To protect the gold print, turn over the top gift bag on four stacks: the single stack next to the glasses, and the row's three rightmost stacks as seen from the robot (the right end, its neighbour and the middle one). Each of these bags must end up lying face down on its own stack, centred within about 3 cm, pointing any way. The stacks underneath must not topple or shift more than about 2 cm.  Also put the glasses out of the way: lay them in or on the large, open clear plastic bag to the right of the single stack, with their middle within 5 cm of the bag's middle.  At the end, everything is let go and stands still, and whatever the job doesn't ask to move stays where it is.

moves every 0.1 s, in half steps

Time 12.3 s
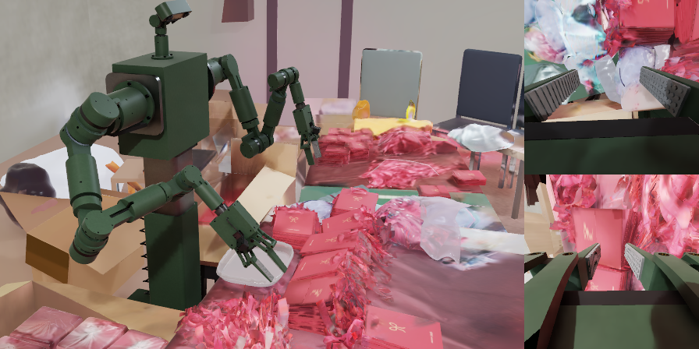C520 R512700604565573479429568520040e404648568 L553686792527596489465499406086e503670817

hold
hold
R505502507e508504505
R514506527e526522524
R526508554e547542551
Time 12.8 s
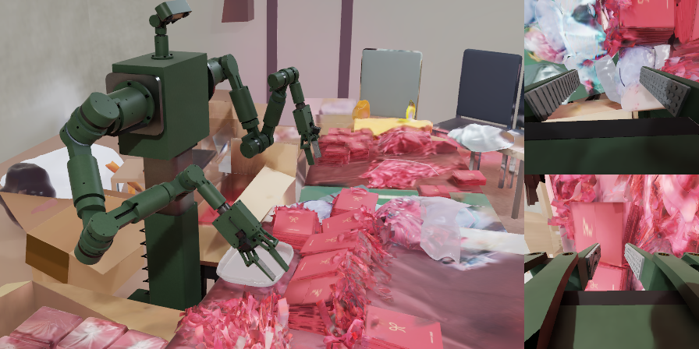C520 R514700608565573479429568519040e408652573 L553686792527596489465499406086e503670817

R532510580501502502500e560556576
R530508598e566560597
R525504608503502503500e559554608
R514502608504504505500e552546613
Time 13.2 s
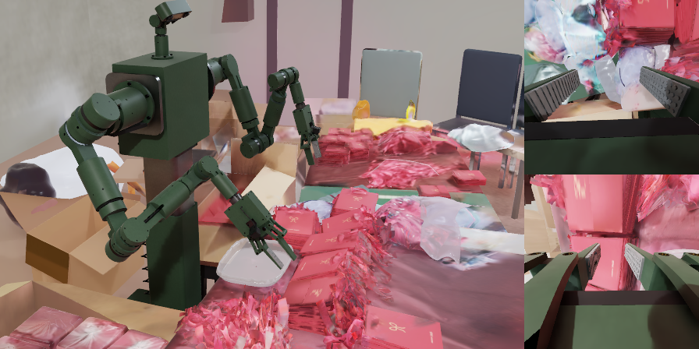C520 R520702628562575478428566522040e420663593 L553686792527596489465499406086e503670817

R507498600504504505500e539534605
R500496581505504502500e527522584
R499496549e512512551
R500498517e505504519
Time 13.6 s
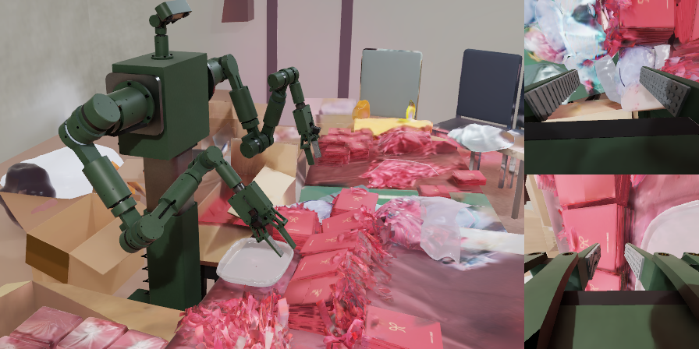C520 R520701642561576478428565525040e425668608 L553686792527596489465499406086e503670817

hold
hold
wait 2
R506510498
R511518494501500502500
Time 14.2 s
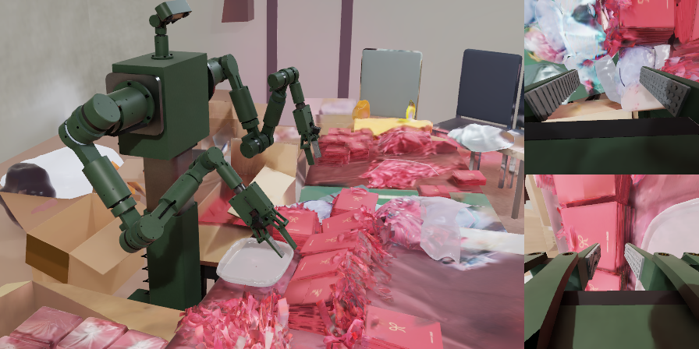C520 R521703642561576478428564525040e425668608 L553686792527596489465499406086e503670817

R512520491
R514520491
R514520491
R512520493
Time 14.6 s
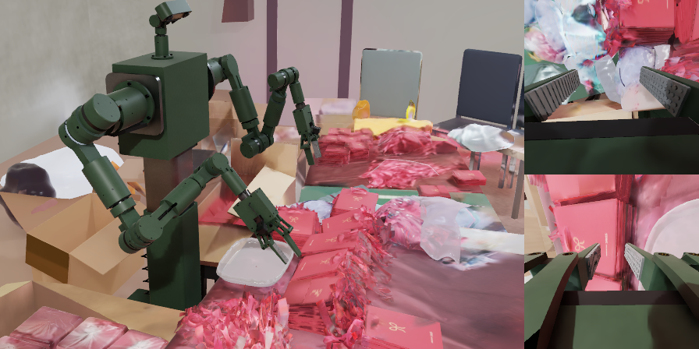C520 R524707640560577478427564525040e425668607 L553686792527596489465499406086e503670817

R512522493
R512522491
R512520491
R512520493
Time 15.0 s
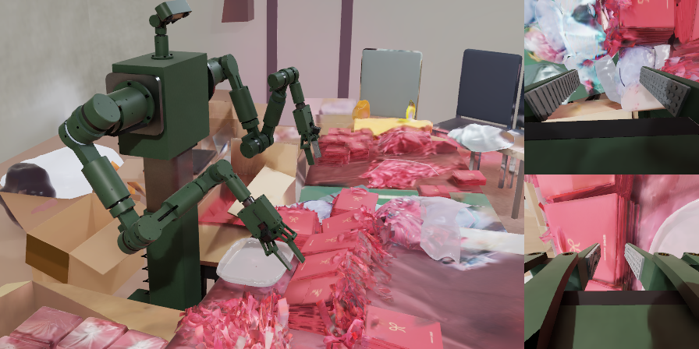C520 R527711639560577478427564525040e424668607 L553686792527596489465499406086e503670817

R509524495
R507524495
R494518500
R482510504
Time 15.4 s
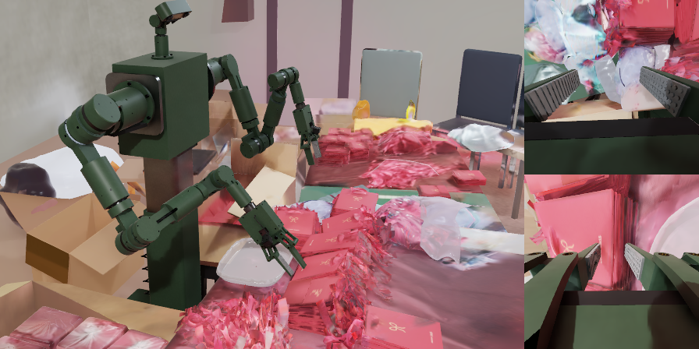C520 R527715638560577478428564525040e423669606 L553686792527596489465499406086e503670817

R481510505
R481510507
R489502504493500488500
R496494501488500474500
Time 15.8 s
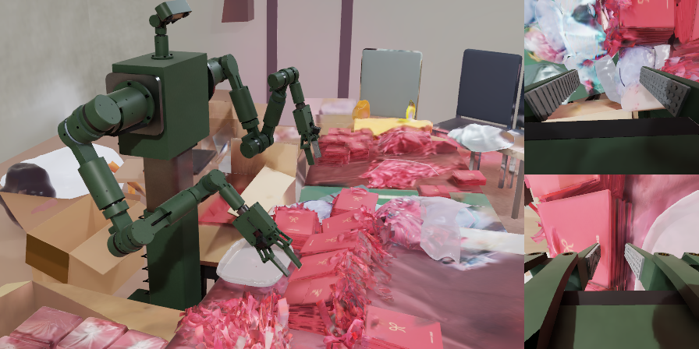C520 R524716639566571476433570523040e418671606 L553686792527596489465499406086e503670817

R503494497490500472500
R512492493490500472500
R516492492490500472500
R517494494489498470500
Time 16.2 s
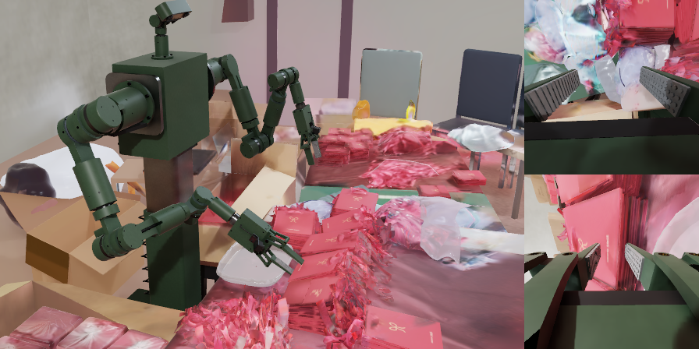C520 R527713638579554471449584518040e412672604 L553686792527596489465499406086e503670817

R505488496492498477500
R493482498495500487500
R494478502496500489500
R494478502496500489500
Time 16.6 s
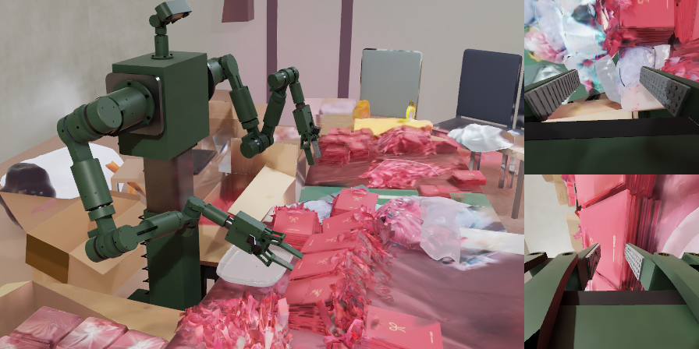C520 R527709638586540469462592512040e409673604 L553686792527596489465499406086e503670817

R494476502496500489500
R496476501496500489500
R496478501496500489500
R496478501496500489500
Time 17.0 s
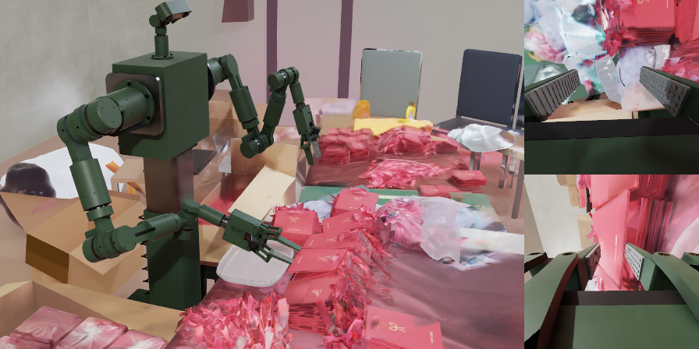C520 R527704639589532468469595509040e408673603 L553686792527596489465499406086e503670817

R496476501495500487460
R494476502495500487460
R494476502497500491473
R498476501498500494493
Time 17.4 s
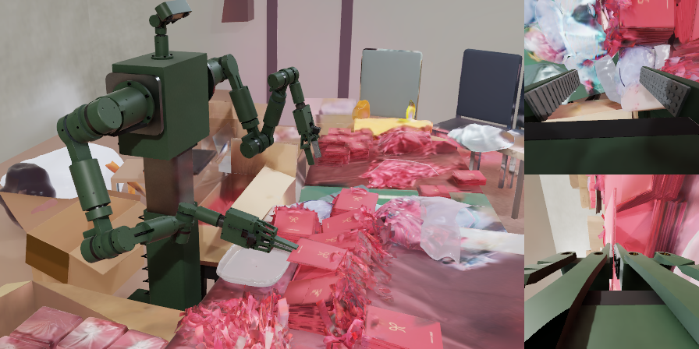C520 R526698639592522467479597506002e407673603 L553686792527596489465499406086e503670817

R502478499
R504476499
R502474499494498502500
R502474499489496504499
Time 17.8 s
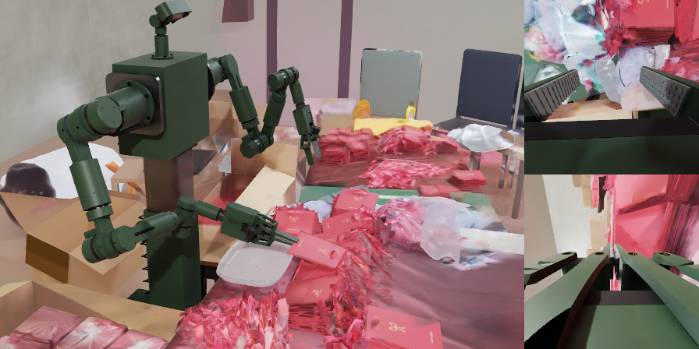C520 R526692639592522468478597502001e408673602 L553686792527596489465499406086e503670817

R502474499479496508499
R500474500470494511499
R501474502468492512499
R500474500466492511499
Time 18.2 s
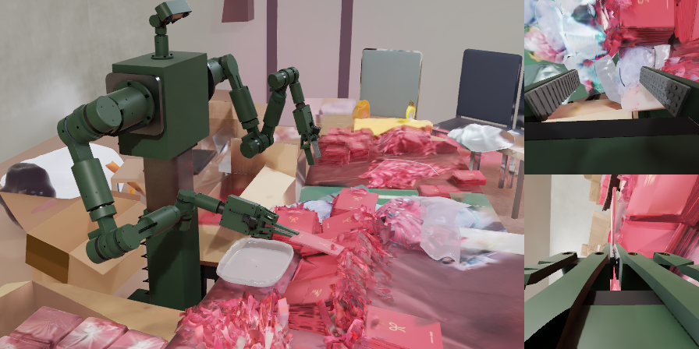C520 R526687639592522467471594482001e411671601 L553686792527596489465499406086e503670817

R500474500466492511499
R503474501468492512499
R503472501468492512499
R500472500468492512499
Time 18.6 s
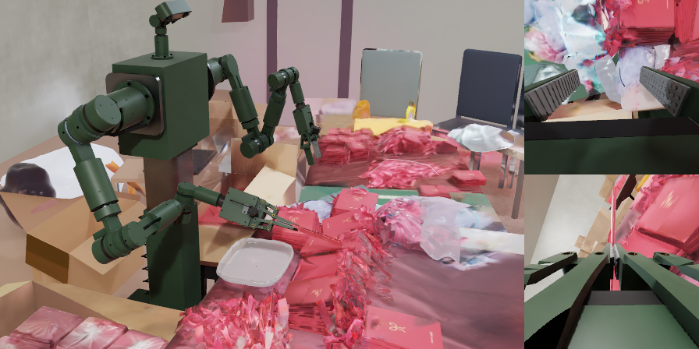C520 R526681639592522467464580452001e416669599 L553686792527596489465499406086e503670817

R500474500468492512499
R502474499467492510499
R503472501479494506499
R501472502489498504499
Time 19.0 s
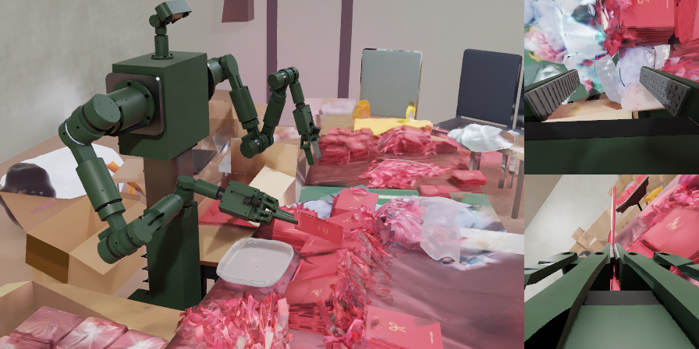C520 R526676639592521467462567437001e419667598 L553686792527596489465499406086e503670817

R500486500
hold
hold
hold
R500500500462490514499
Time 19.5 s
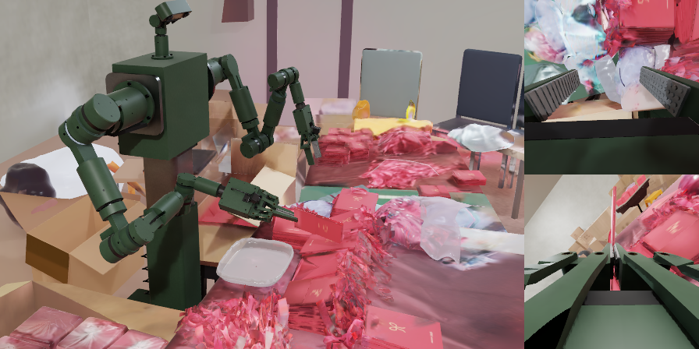C520 R526674639592522467461560430001e422665598 L553686792527596489465499406086e503670817

R500500500425482528499
R502496499417480529499
R503496501417480529499
R500498500419480528499
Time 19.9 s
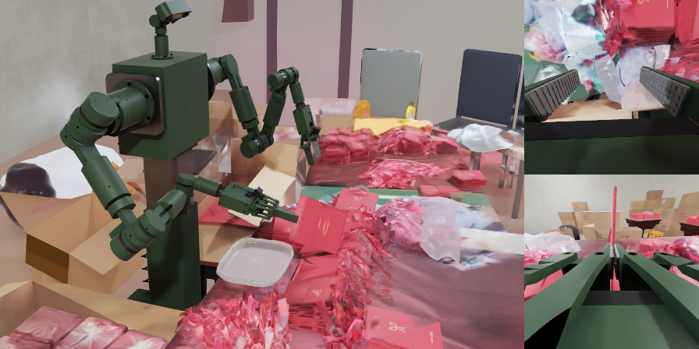C520 R526674639592522467467495406001e430658595 L553686792527596489465499406086e503670817

R501498502419480528499
R502498499417482529499
R503498501417480529499
R503508501441484520499
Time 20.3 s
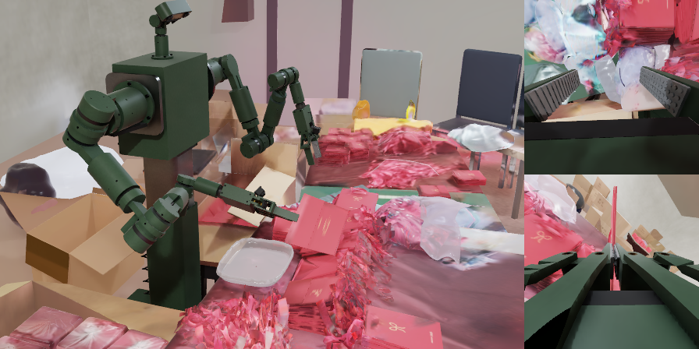C520 R526674639592522467487438423001e438651593 L553686792527596489465499406086e503670817

R504518499466492511499
R504524499470492511499
R503524501468492512499e495504498
R503524497467492510499e492510501
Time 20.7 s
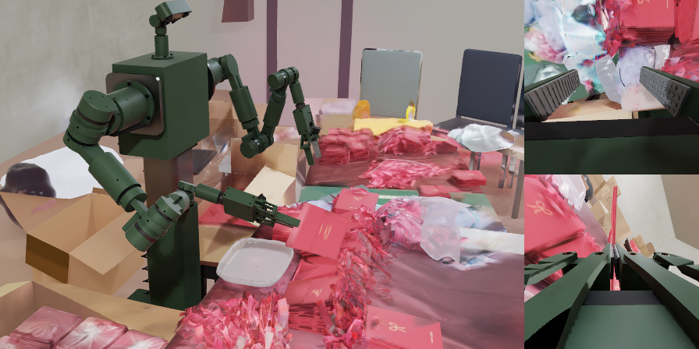C520 R527680639592521468499417444001e440649593 L553686792527596489465499406086e503670817

R502526499469492509499
R504524499467492510499
R504524499468492512499
R502524499468492512499e496504501
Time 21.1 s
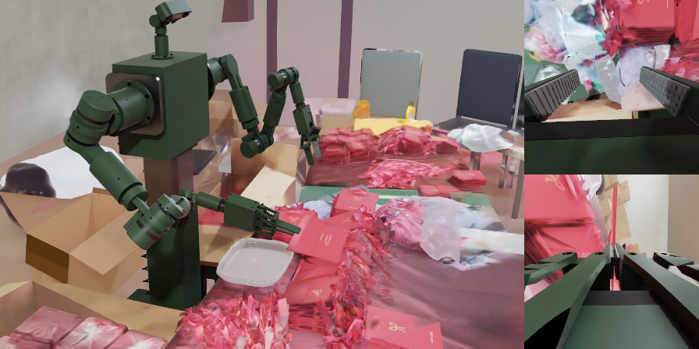C520 R528685638593521469510406467001e441648594 L553686792527596489465499406086e503670817

R503524501467492510499e494508500
R503524497469492509499
R504524499470492511499
R504524499477494508499
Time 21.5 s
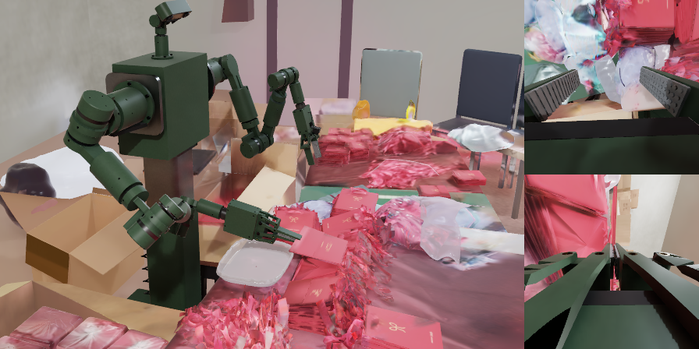C520 R528691638593521469519402490001e441648594 L553686792527596489465499406086e503670817

R503524501484496504499
R502522499496498512540
R502522499508500521540
R507520495509502520532e496490484
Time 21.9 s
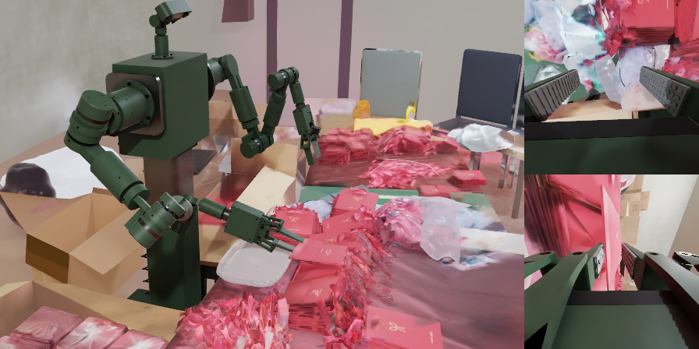C520 R529696638590531470530405491034e442647593 L553686792527596489465499406086e503670817

R511520494509502520512
R512522493509502520500
R512520493509502518500
R507510495505502509500
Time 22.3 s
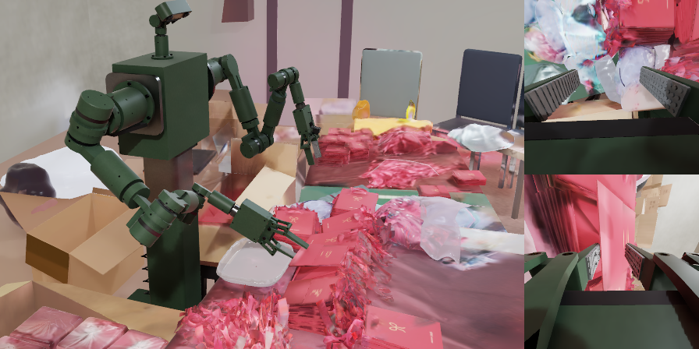C520 R531701637585545472543411484040e442643590 L553686792527596489465499406086e503670817

R508512497506502511500
R508520497509502520500
R509518495509502520500
R511520494509502520500
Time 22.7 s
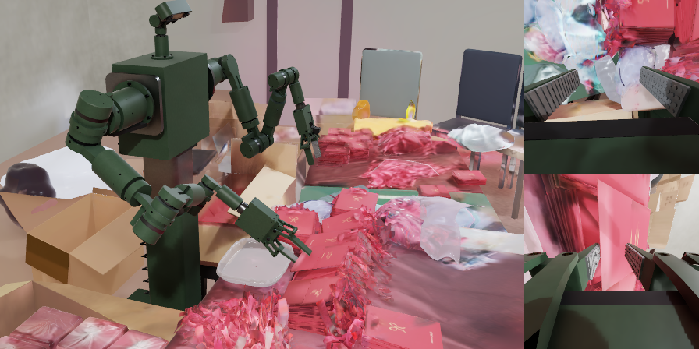C520 R533705636577559474555419478040e444640589 L553686792527596489465499406086e503670817

R497516499506502511500
R484510504
R489510504e503498501
R489504504e504494500
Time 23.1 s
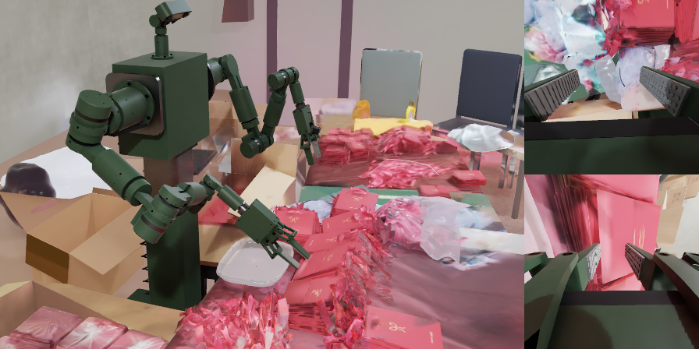C520 R531708637575561475556421476040e444640588 L553686792527596489465499406086e503670817

R485500506
R485502506
R486494503
R486484503
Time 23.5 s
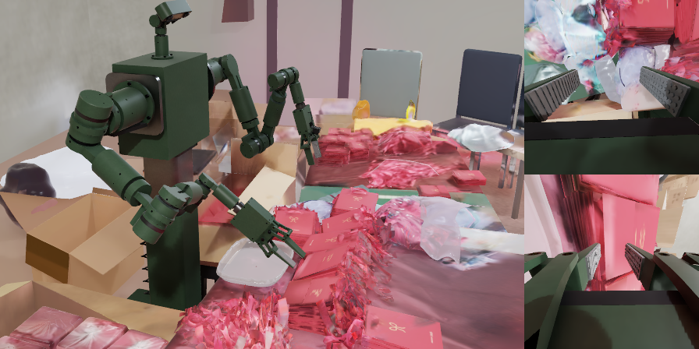C520 R528707638575561475556421476040e444640588 L553686792527596489465499406086e503670817

R489478504
R491476503
R491476503
R492476503
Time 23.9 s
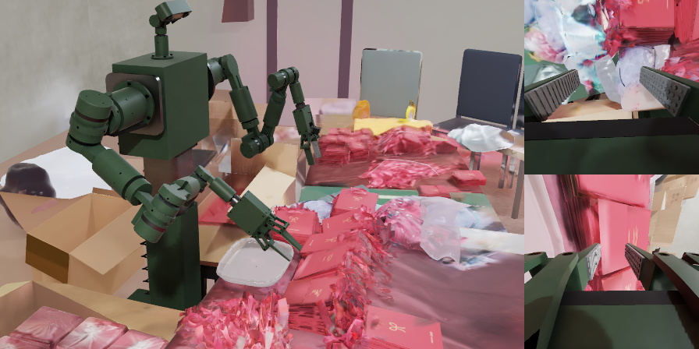C520 R525702638575561475556421476040e444639588 L553686792527596489465499406086e503670817

R497488503
hold
hold
hold
R505500509e506500511
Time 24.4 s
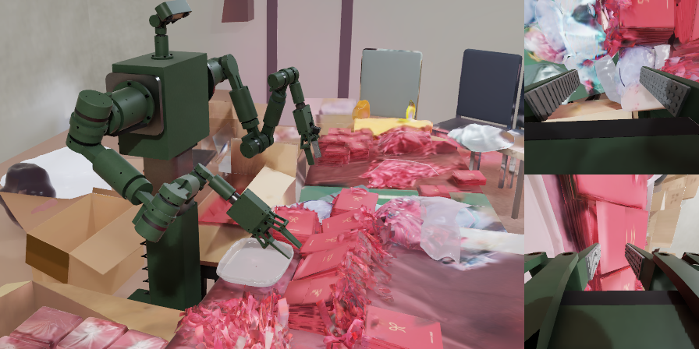C520 R525700639575561475556421476040e445638590 L553686792527596489465499406086e503670817

R516502532500502504500e524502536
R526504565503504508500e540502568
R527504597505504509500e548500591
R519502616507504512500e548496608
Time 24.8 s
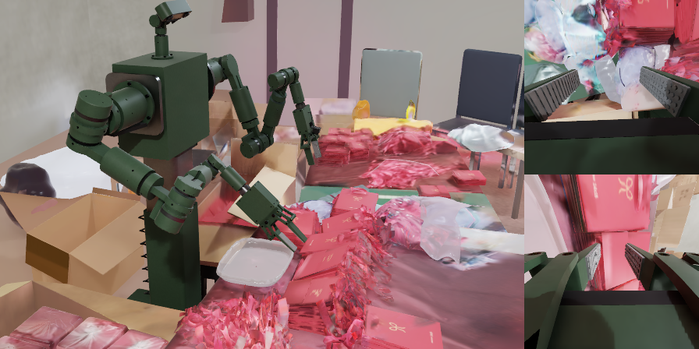C520 R530702655570567474561426472040e453639605 L553686792527596489465499406086e503670817

R506498626510504516500e540494613
R491496621511502517500e528492605
R484498602508500516500e518490585
R487498564505500509500e509492554
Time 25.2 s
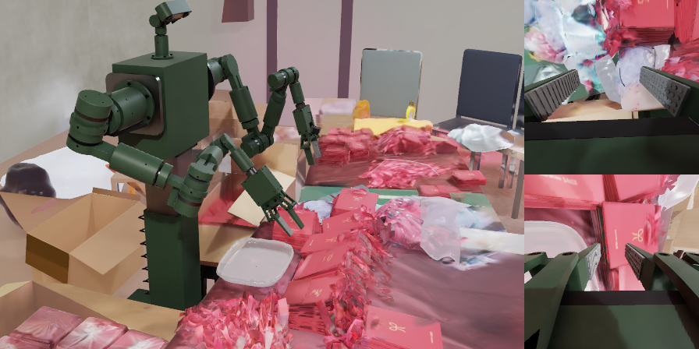C520 R528702678561576477569435466040e459637624 L553686792527596489465499406086e503670817

R496498523e503498520
hold
hold
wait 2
R508508497
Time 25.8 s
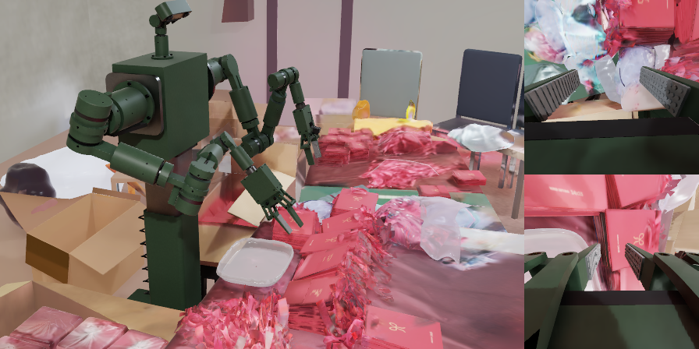C520 R528702679560577478569436466040e459637626 L553686792527596489465499406086e503670817

R513516495
R513520495
R513520495
R514518493
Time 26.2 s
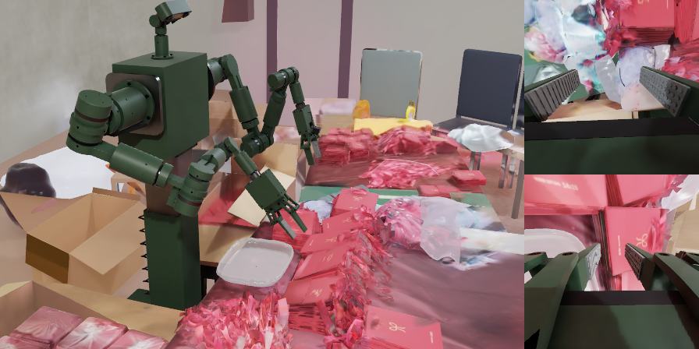C520 R532706678560577478569436466040e459638626 L553686792527596489465499406086e503670817

R514520493
R514520493
R515520494
R513520495498502501500e505494507
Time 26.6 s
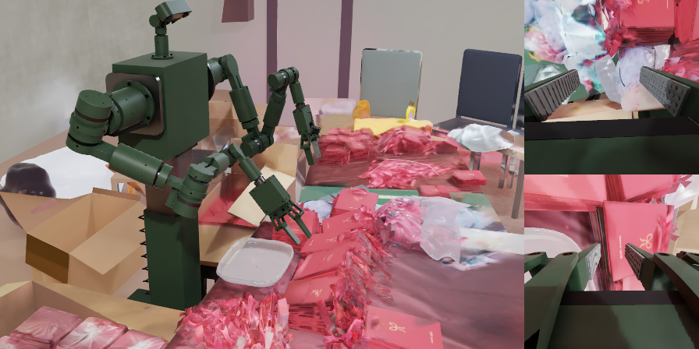C520 R535710677560577477569436466040e458638626 L553686792527596489465499406086e503670817

R511520496e505492507
R509520497
R505522496
R492516496
